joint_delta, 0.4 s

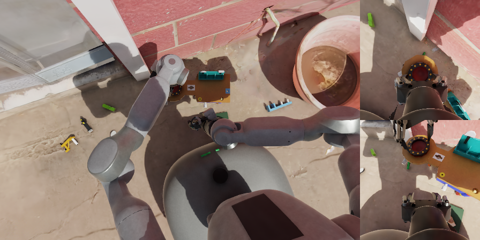R joints -26 61 -55 96 97 -19 56, 358 12 94, 33 21 -92, 24 -96 -13, 66. L joints 4 -74 51 -58 -150 4 -71, 523 64 130, 0 0 -100, 66 -75 0, 83. Camera 312 99 1142, 5 -2 -100, -32 -95 0

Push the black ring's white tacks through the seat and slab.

R500500500500500500500501 L501500501502500502502514
